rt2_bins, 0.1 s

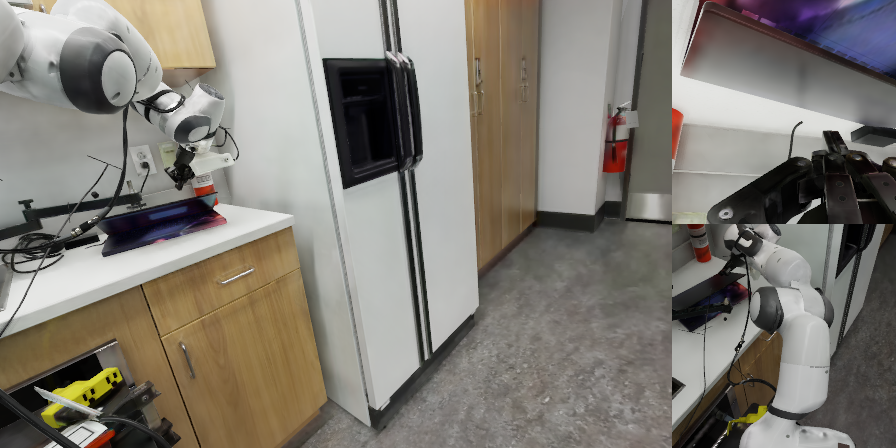R 517 672 345, -22 69 -69, -95 -30 0, 0. Camera 185 -437 458, 62 73 -29, 72 -68 -15

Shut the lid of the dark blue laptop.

0 129 128 127 128 128 128 255
